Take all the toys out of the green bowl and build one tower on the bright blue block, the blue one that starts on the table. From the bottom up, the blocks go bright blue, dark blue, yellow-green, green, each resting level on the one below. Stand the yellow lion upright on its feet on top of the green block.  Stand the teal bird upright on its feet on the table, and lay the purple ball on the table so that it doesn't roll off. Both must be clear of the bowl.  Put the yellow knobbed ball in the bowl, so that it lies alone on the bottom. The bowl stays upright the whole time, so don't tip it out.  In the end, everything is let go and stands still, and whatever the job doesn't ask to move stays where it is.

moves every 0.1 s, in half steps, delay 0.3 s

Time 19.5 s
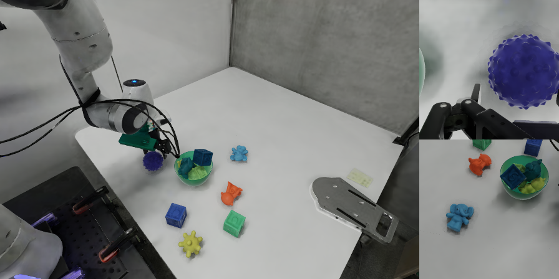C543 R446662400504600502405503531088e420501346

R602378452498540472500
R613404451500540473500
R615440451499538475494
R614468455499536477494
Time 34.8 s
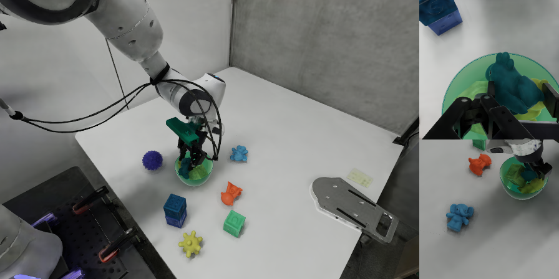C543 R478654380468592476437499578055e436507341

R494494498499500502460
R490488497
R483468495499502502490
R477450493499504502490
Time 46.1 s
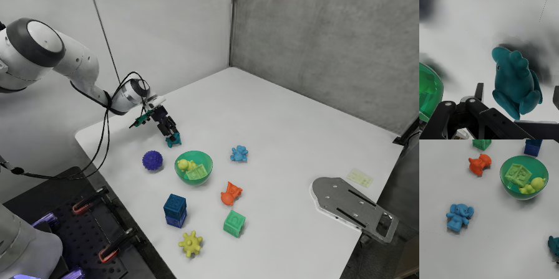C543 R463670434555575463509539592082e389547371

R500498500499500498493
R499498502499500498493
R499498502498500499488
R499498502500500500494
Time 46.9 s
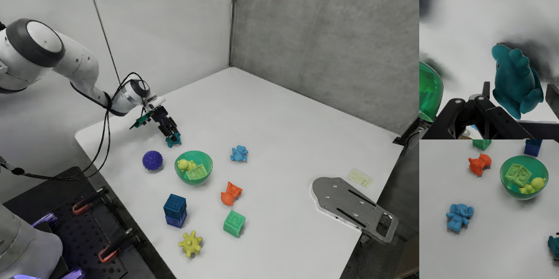C543 R463670434557574463510538592067e389548371

R498502499499500502460
R500502500499500502460
R499496498499500502460
R499488498
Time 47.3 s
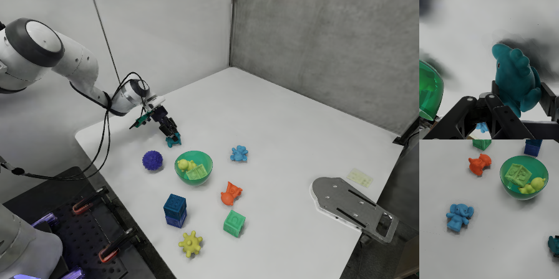C543 R463669434557574463510538592050e389547371

R497474495501502504490
R494462492503504509490
R489454488507510525490
R484452485513514540490
R477462485519520560490
R473474486525524575490
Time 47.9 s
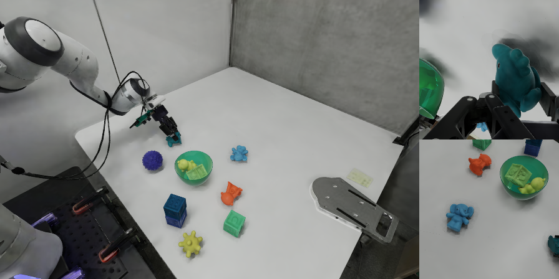C543 R464668434557574463511537592050e390546371

R469480486531526585490
R467480490534528588490
R464480493534528588490
R463478499535526586490
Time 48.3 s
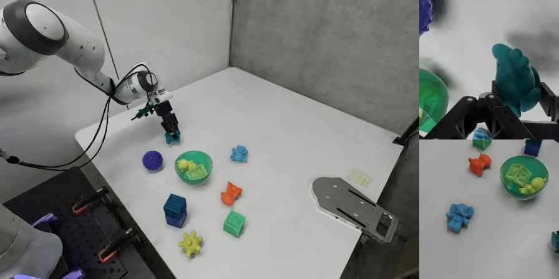C543 R463665433534587465512533594050e398536369

R460478500535526584490
R458478500533526583490
R458476500533526583490
R463472505533526583490
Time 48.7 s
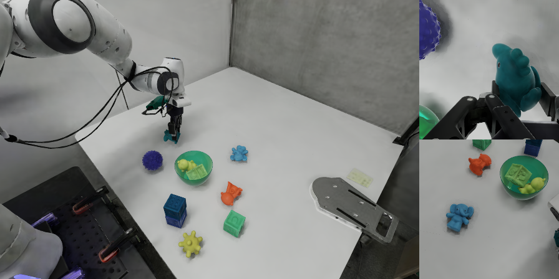C543 R461664431491597478516523596050e418529363

R467472511535526584490
R474478515535528584490
R480486519536528582490
R485494523535528578490
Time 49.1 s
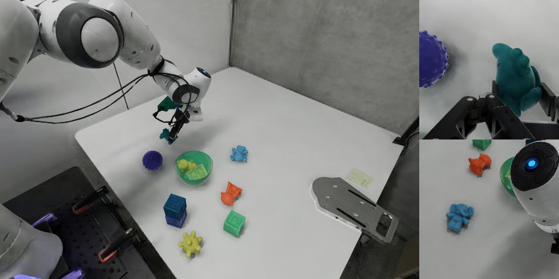C543 R456663429452587496522517596050e435530355

R489502524532524566490
R492510527527520554490
R496512528522514538490
R500510529516510524490
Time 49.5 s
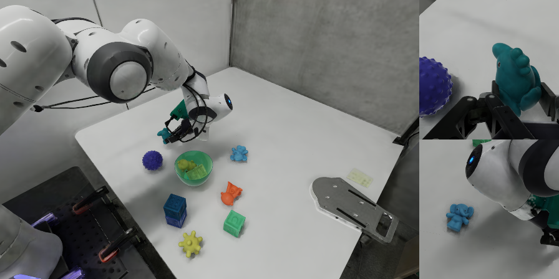C543 R453662427423562515530514594050e449539347

R502498528512506514490
R503488524510504509490
R504482520508502509490
R506480516508502507490
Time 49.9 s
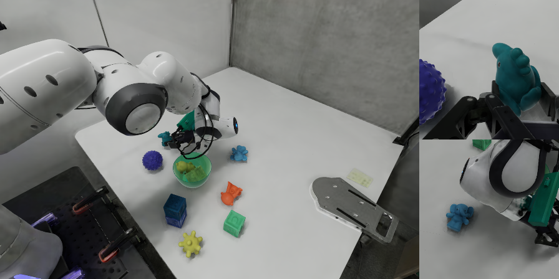C543 R452666428415547525534513593050e455551343

R506482514506502506490
R505484512506502506490
R505486510505502506490
R505492506505502504490
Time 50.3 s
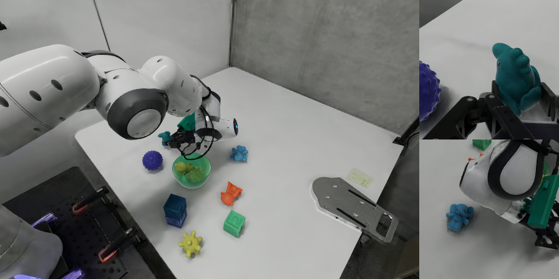C543 R451666429415546525534512593050e455554343

R503496503
hold
hold
hold
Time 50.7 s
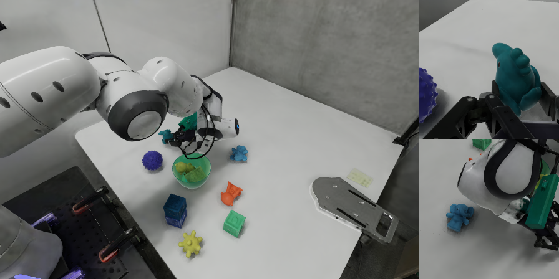C543 R452665431414543527535510593050e455554343

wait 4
R498502508
R497504516497500497490
R495510532495500494490
R492518546492500491490
R489532551490502491490
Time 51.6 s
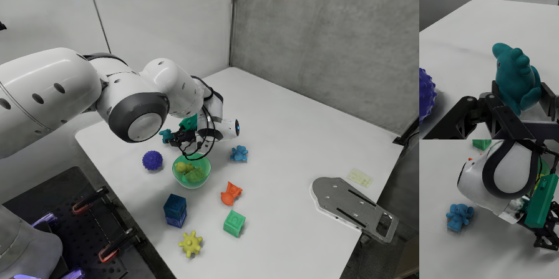C543 R452664431414542528535510593050e455555343

R488542553488502490490
R494550542490502491490
R500552529492502491490
R506546516492502491490
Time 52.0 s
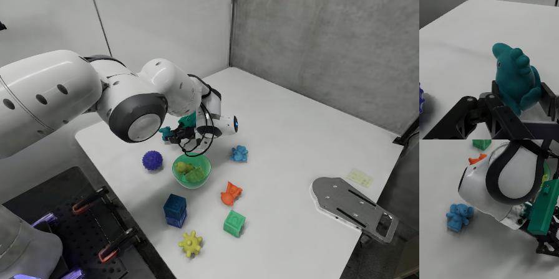C543 R451665436414543527535509593050e453557345

R510538509492502491490
R510528507492502491490
R508520507492502493490
R506516506492500493490
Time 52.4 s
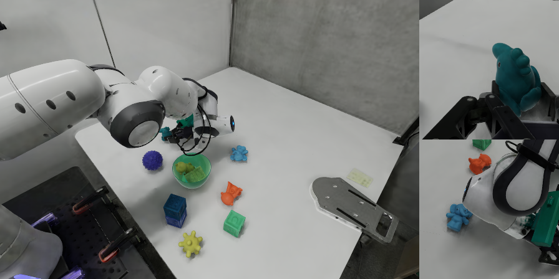C543 R449669440415544527535510593050e451563347

R505516504492500493490
R503516503492500493539
R502516501494500494539
R500514500495500494539
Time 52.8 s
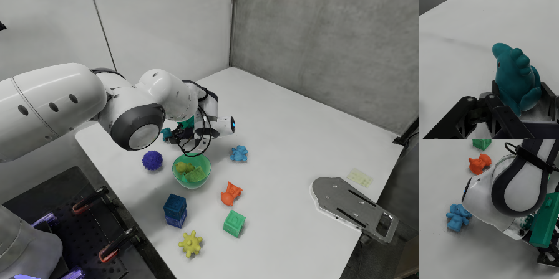C543 R450670440415545528536510593050e451565347

R502510499497498495531
R508502494499498498522
R512494493501500498513
R524480484499500498500
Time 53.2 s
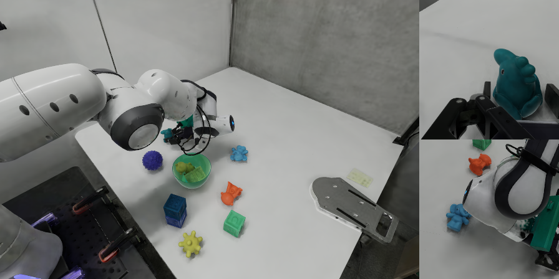C543 R450672441416547527536512592071e450565347

R533468474497500495500
R549444450492500485500
R558422428486500477500
R561398395478498464500
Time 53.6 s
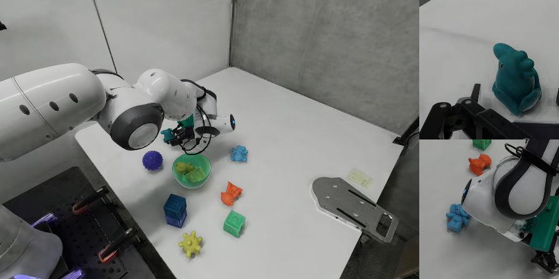C543 R452672440417549526536512593088e450564347

R556380371472498454500
R548374347468496446500
R537376331464496441500
R525396315462496440488e395262466
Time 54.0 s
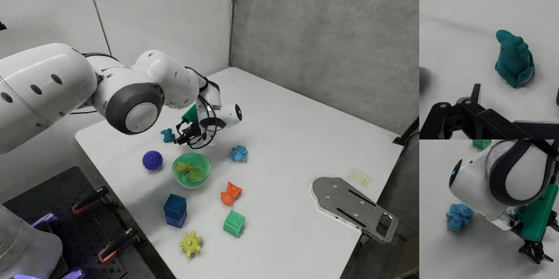C543 R464666434425562523538512592088e451551347

R521418308462498440488
R524444304462498438490
R530462304464498439500
R526476318468498446500
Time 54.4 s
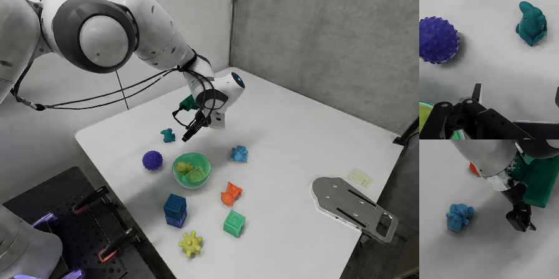C543 R478651417449585509541515590081e444522345

R521484333473498452500
R507490368479498466500
R496492396486498477500
R483492432493498489500
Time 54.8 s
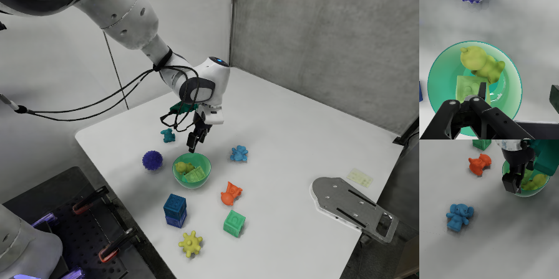C543 R488646393480598491545517588076e431505343

R478492454
R474492467
R475492473
R476492476
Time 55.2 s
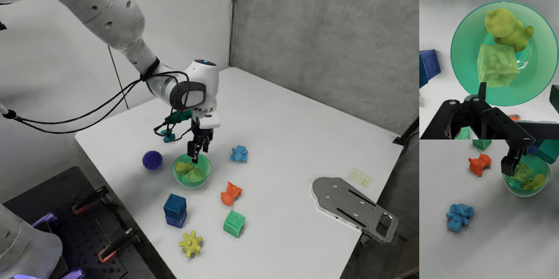C543 R492646382494598484547517586076e426501342

R477494478
R482496484
R488498490
R495500496
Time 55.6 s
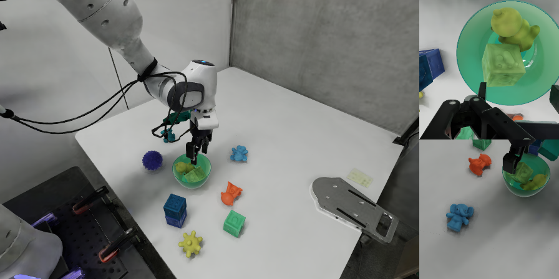C543 R491645380494598483547517586076e425499341

hold
R501504504
R503504505
R503504505
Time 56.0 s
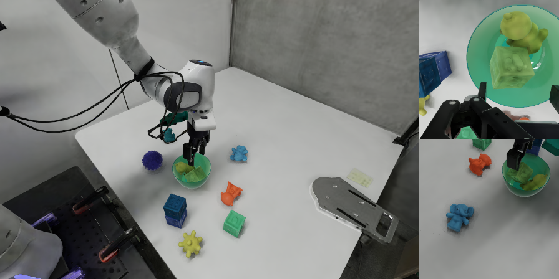C543 R489644377493598483547518586076e424497339

R503504503
R503504503
R503504503
R503504503
R504504501
R508512507496502501500
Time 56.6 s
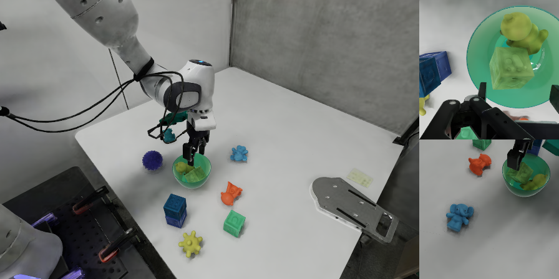C543 R489644378493598483546518587076e424498340

R515520513491502502500
R514536510487504502500
R508550507482506503500
R502562499482506503500
R499566496482506503500
R497560491487506502500
R495552488489506503500
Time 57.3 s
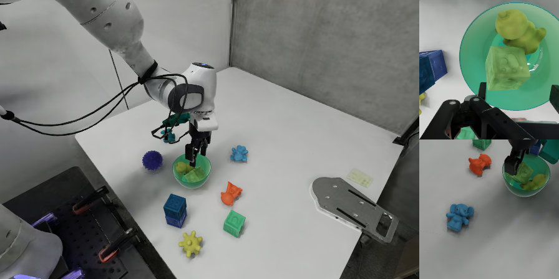C543 R490648379493598480546521586076e426502343

R493540488493506502500
R493530489496506501500
R494520494498506499500
R497514497500506500500
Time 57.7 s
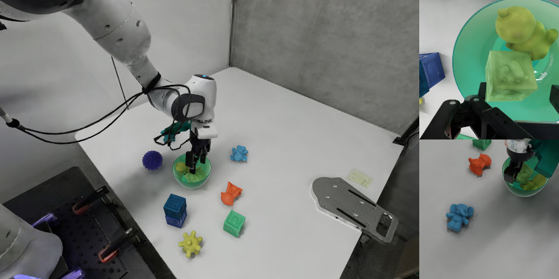C543 R489657377492597475546526585076e428508347

R498510499500506500500
R498506499500506500500
R498506501500506500495
R499504502501506498495
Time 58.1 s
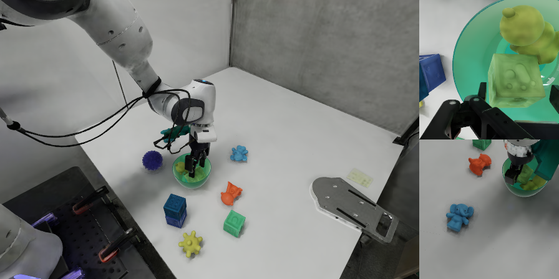C543 R489660376491596474546527585076e428510349

R499504502501506498494
R500504500500506500500
R498504499
hold
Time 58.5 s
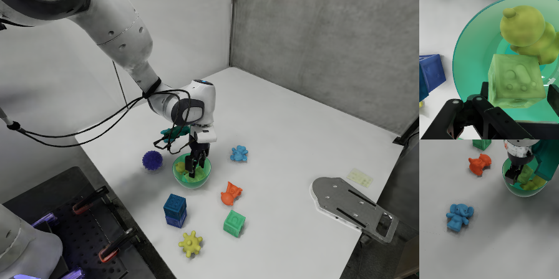C543 R489660376492596474546527585071e428510349

R499502502500504500460
R499500502500502500460
R501500502502502501460
R501500502502500501460
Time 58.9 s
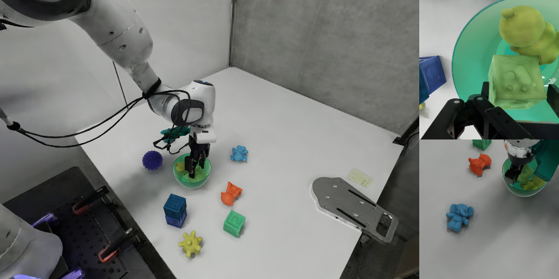C543 R488661376491596474547527584068e428510349

R500500500502500501460
R498502499500500500460
R496494499500500500460
R494488498
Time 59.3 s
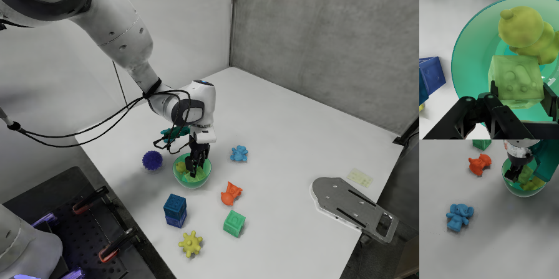C543 R489661376491596474548527583052e428510349

R488468498501500502490
R482450497505498506490
R478416496510498514490
R471386491518496522490
R470360482529496536490
R471346472537494545490
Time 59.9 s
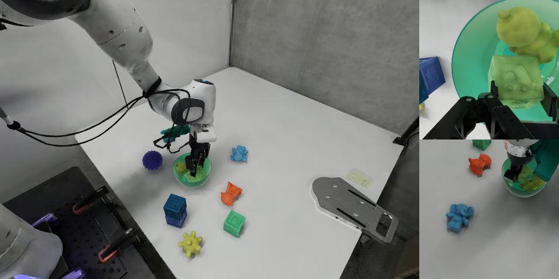C543 R489659377491596475548526583052e428509347

R467354444541492550490
R461368421543490551490
R449402384545490551490
R438430360545490551490
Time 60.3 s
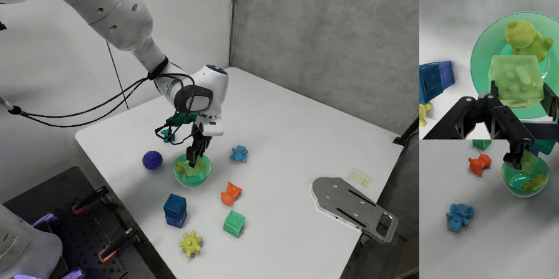C543 R488644376477596488545522587052e430499337

R433460348543490551490
R434480346542492548490
R442496374536492540490
R451506399530494532490
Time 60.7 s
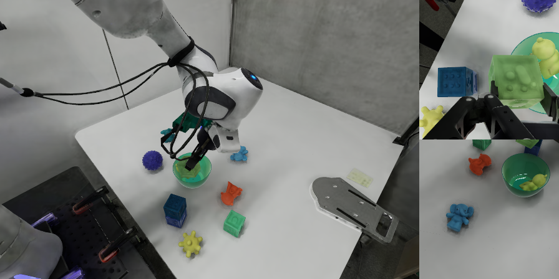C543 R485630360453588507538513592052e434491321

R464514439521494521490
R472518468512494514490
R478512489505496510490
R484502499502496507490
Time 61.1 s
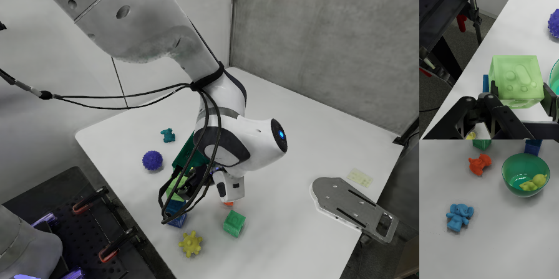C543 R479630339437575521534503594052e441492312

R489494501503496505490
R493490502
R493490502
R494490500
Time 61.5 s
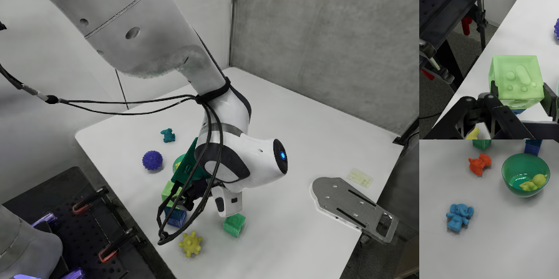C543 R476634337434572523534501594052e444494311

R494492500
R496494499
R499498498
hold
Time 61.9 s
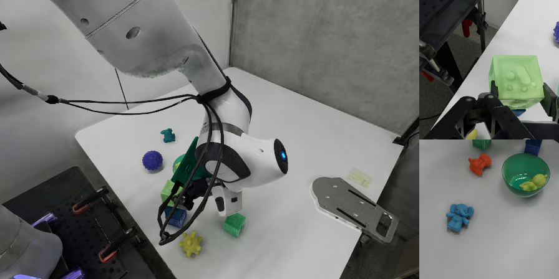C543 R476633337433571523533500595052e444494312

hold
hold
hold
hold
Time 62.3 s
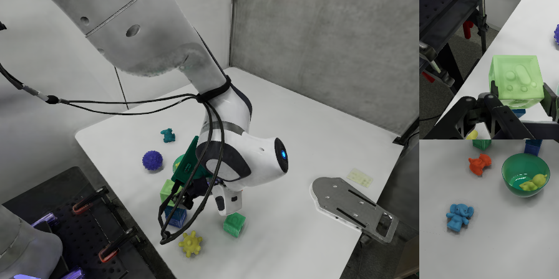C543 R476632337433570522532500595051e443494312

R500502500502504501490
R499504502504506499490
R499512502509512498490
R498518499511516497490
R497528497511518497490
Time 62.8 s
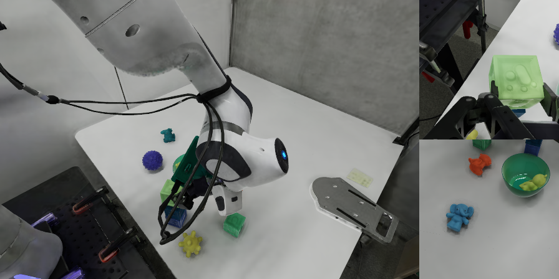C543 R476632337433570523533500595051e443494312

R498536493512518495490
R498538491507514496490
R498538491504510495490
R499530496501506496490
